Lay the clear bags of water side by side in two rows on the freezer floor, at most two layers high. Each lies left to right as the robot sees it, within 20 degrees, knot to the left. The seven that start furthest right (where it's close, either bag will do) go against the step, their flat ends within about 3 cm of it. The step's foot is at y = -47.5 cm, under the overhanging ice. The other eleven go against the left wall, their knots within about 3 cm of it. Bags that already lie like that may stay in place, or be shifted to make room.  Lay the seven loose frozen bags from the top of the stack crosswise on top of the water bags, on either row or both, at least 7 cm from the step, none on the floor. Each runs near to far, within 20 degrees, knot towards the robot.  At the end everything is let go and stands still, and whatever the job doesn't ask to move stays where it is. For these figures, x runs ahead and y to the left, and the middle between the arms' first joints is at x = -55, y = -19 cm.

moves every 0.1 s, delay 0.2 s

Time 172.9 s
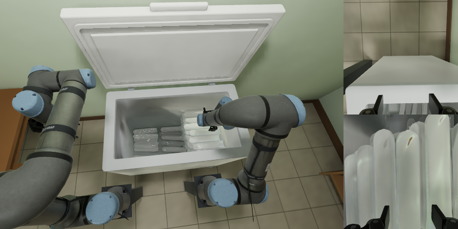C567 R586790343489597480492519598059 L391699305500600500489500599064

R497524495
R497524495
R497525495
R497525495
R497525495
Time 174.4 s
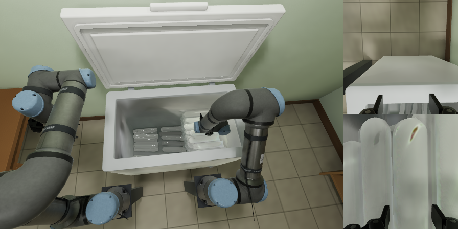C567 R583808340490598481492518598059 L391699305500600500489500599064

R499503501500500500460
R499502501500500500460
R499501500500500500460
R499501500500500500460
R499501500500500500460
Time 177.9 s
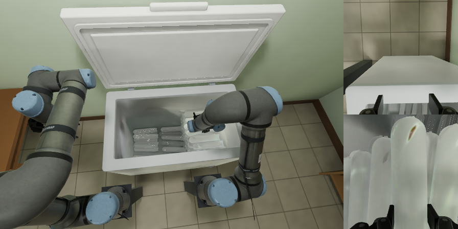C567 R570798342505598479472521594045 L391699305500600500489500599064

R399487504504452478490
R404486500505455480490
R416486498505461483490
R435488497505471488490
R457492498503481492490
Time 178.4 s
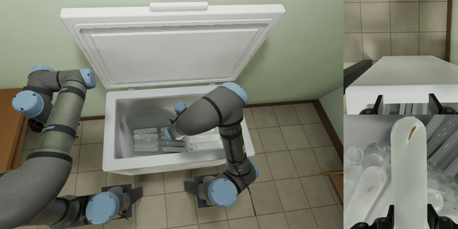C567 R544796344531594490439528574045 L391699305500600500489500599064

R475495498502489495490
R487497499501494498490
R494499500501497499490
R497499501
hold
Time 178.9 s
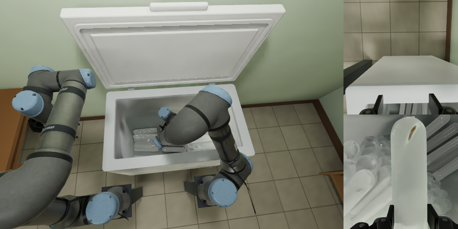C567 R531793343540591500428532562045 L391699305500600500489500599064

hold
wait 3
R499504501499499500490
R495514506498497499490
R489531513497494498490
R483552520495490496490
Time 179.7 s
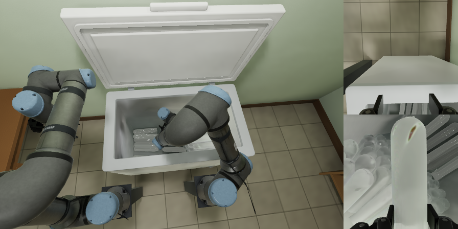C567 R530793343541591501427531561045 L391699305500600500489500599064

R479575526494486495490
R477597529492482493490
R479618528491478492490
R485597520492482494490
R490609516491481493490
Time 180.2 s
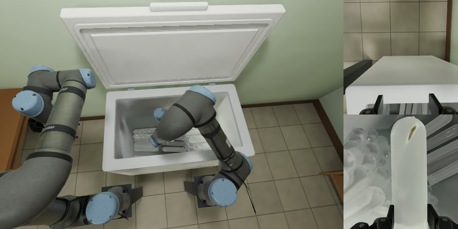C567 R524813350545589502421538549045 L391699305500600500489500599064

R497621510490480493490
R504637504489478492490
R506611500491482494490
R514616494491482493490
R521616488491482493490
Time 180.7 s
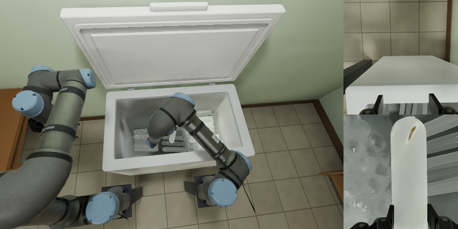C567 R522845355550587503417547529045 L391699305500600500489500599064

R527618483490482493490
R531613479490482493490
R531598478491485494490
R526574481494488496490
R519549486496493497490
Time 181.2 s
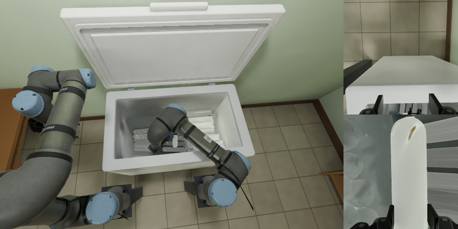C567 R528879352555583505417555508045 L391699305500600500489500599064

R512529491498496498490
R507515495
R504508497
R503504498
R502503498
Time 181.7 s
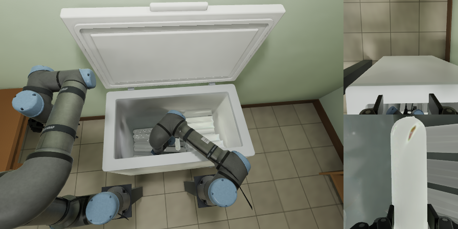C567 R533894348557582506418557500045 L391699305500600500489500599064

R502502498
R501501498
hold
hold
hold
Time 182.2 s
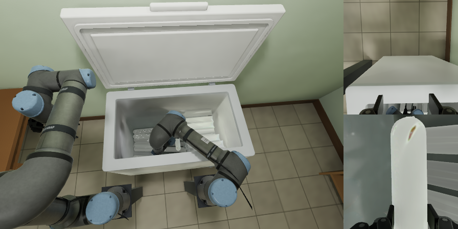C567 R533894348558582506418558499045 L391699305500600500489500599064

hold
R500505501
R499511502
R499517502
R499518502
R499516502
R500514502
R500512501
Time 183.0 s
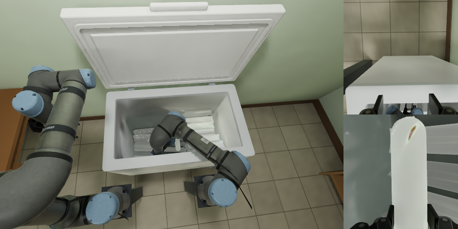C567 R533898348558582506418558499045 L391699305500600500489500599064

R500512501
R500509501500500500514
R500506501500500500511
R500503501500500500511
R501502501500500500511
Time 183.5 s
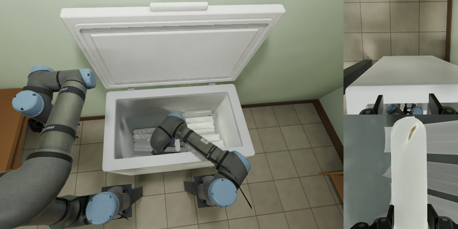C567 R533901348558582506418558499045 L391699305500600500489500599064

R501501500500500500511
hold
hold
hold
hold
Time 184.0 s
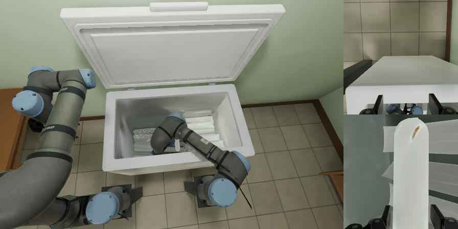C567 R533902348558581506418558499056 L391699305500600500489500599064

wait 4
R495494501
R492489501
R488485500
R485482500
R487485499
R487484499500500501508
R487483499500500501508
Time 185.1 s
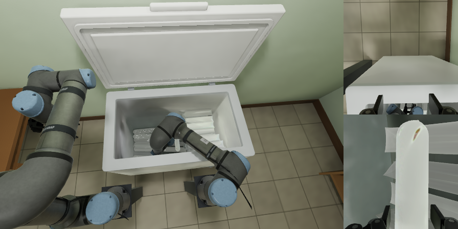C567 R531899348558581506418558499056 L391699305500600500489500599064

R486482499500500501508
R485481499500500500508
R486482499
R486481499
R485481499
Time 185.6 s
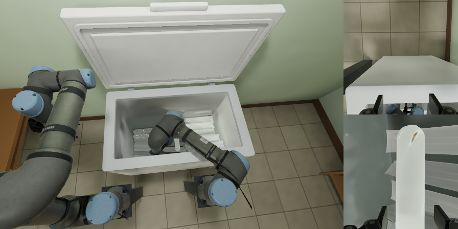C567 R528894348557582506418557499064 L391699305500600500489500599064

R485480498
R484480498
R486482498
R489486499
R492491499
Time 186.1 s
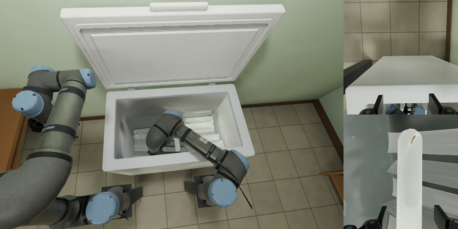C567 R524888347558581506418558499064 L391699305500600500489500599064

R495495500
R496497500
R497499500
R498499500
hold
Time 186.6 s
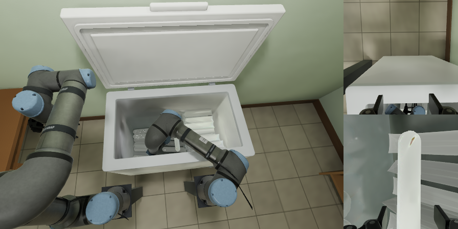C567 R522886347558581506418558499064 L391699305500600500489500599064

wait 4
R500494502500501501500
R497477509503506502500
R495450518506513503500
R495420528510521505500
R499390533513528506500
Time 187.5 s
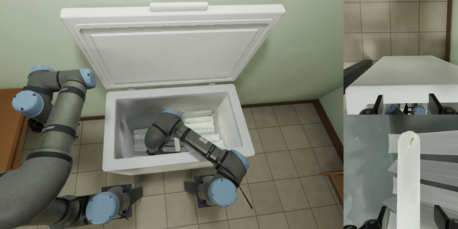C567 R521883348557582506418557501064 L391699305500600500489500599064

R506367535516534506500
R508391527513528505500
R517382523514530505500
R525378517515532505500
R523404511512525504500
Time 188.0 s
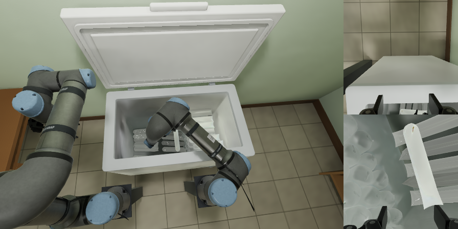C567 R520853357553585501419551530064 L391699305500600500489500599064

R529399507512527504500
R533404502512526504500
R534411498511525504500
R529428496509521503500
R521451496506515502500
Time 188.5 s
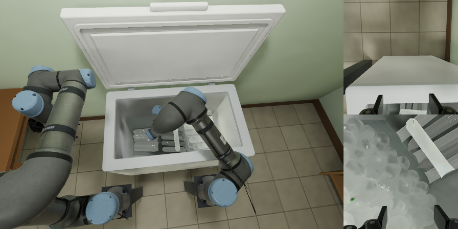C567 R529818360549587498431540561064 L391699305500600500489500599064

R513471497504509501500
R508485498502505501500
R504493499
R503497500
R502499500
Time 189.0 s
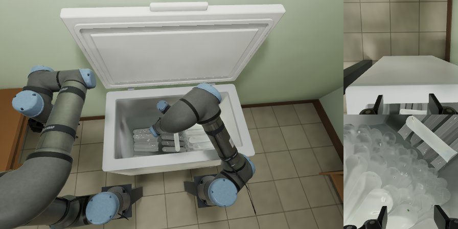C567 R533807359547588497439535571064 L391699305500600500489500599064

hold
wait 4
R505499500499502501500
R519496501497509505500
R539492501495519511500
R560485501493529518500
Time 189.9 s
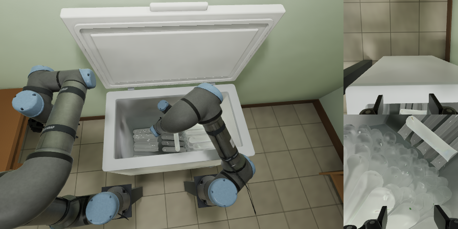C567 R535806360546589496440535572064 L391699305500600500489500599064

R577478500493539524500
R588470499494545529500
R592464498496548532500
R588460498498546531500
R578461498500541528500
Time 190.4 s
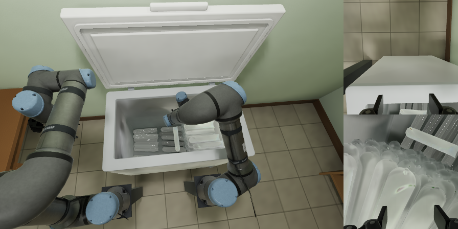C567 R555800360520595477462529588064 L391699305500600500489500599064

R560467498501531522500
R540477498501521515500
R523486499501512509500
R512492499500506504500
R505496500500503502500
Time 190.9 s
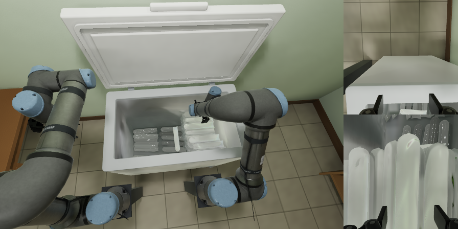C567 R574791359489596475487524596064 L391699305500600500489500599064

R502498500
hold
hold
hold
hold
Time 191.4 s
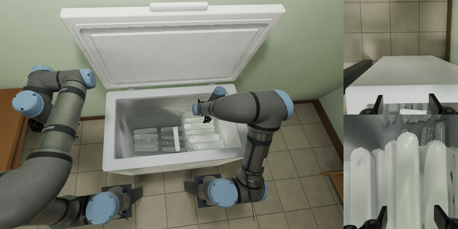C567 R576790359486596476490523597064 L391699305500600500489500599064

hold
R499506499
R498512497
R497518496
R496522494501499499500
R496524493
R496523494
R497523493
R497524493
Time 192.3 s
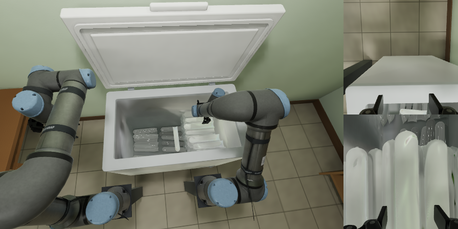C567 R575795359486596477490522597064 L391699305500600500489500599064

R497525493
R497526493
R497526492
R496526492
R496525492
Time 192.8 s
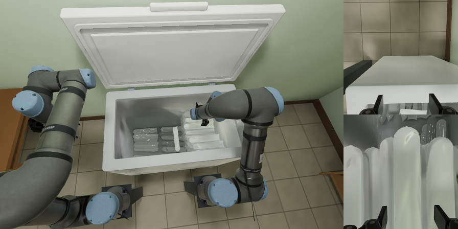C567 R574802357486596477490522597064 L391699305500600500489500599064

R497521493
R497518494
R498515495
R498513495
R498512496
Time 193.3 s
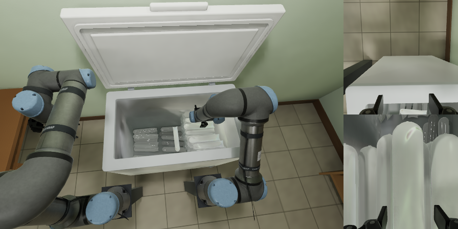C567 R573808356486596477490522597064 L391699305500600500489500599064

R498511496
R498509497500500500488
R499507497500500500488
R499505498500500500460
R499503498499500500460
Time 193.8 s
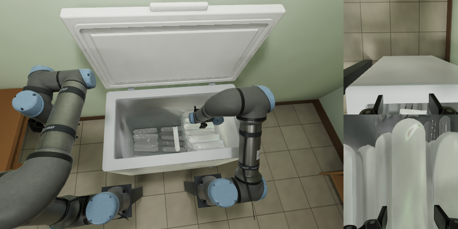C567 R573810355486596477490522597064 L391699305500600500489500599064

R499503498499500500460
R499502498499500500460
R500502498500500500460
R500502499500500500460
R500502499500500500460
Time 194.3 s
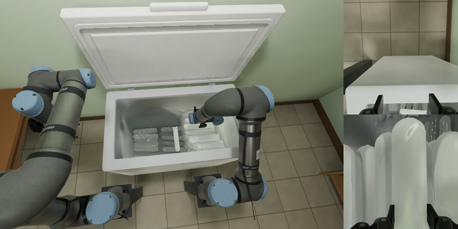C567 R573811355486596477490522597045 L391699305500600500489500599064

R500502499
R500502499
R500502499
R500502499
R500496499
R500490499
R500484499
R499478500
R499475501
R499474501
R500476501
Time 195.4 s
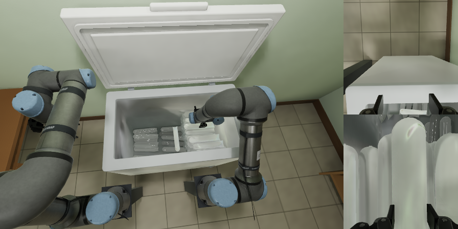C567 R573808354486596477490522597045 L391699305500600500489500599064

R500482501
R500488500
R500493500
R500496500
R500497500
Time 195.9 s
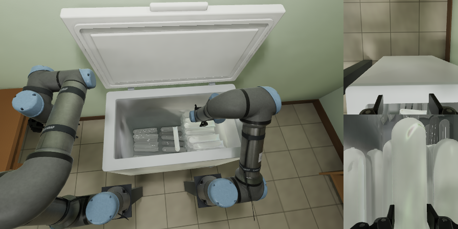C567 R573802354486596477490522597045 L391699305500600500489500599064

R500498501
R500498501
hold
hold
hold
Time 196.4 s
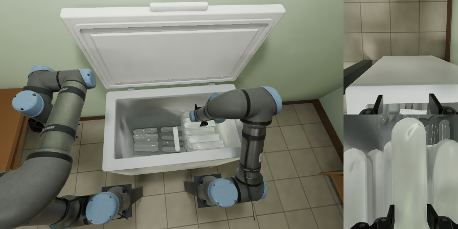C567 R573801355486596477490522597045 L391699305500600500489500599064

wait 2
R488501501500496500490
R458502502499487499490
R417504500499474497490
R378506493499461495490
R394506492499466496490
R380507482500462495490
R383506474500462495490
